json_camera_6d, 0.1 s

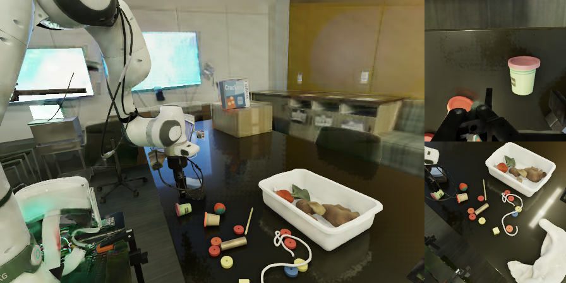R -126 204 841, 5 95 29, -34 -26 90, 68. Camera 555, -7 -95 -30
{"arm": {"position": [-0.126, 0.204, 0.841], "rotation": [-0.938, 0.148, -0.313, -0.343, -0.258, 0.903], "gripper": 0.068}}

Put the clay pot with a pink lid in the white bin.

{"arm": {"position": [-0.127, 0.207, 0.864], "rotation": [-0.935, 0.166, -0.313, -0.348, -0.264, 0.899], "gripper": 0.068}}
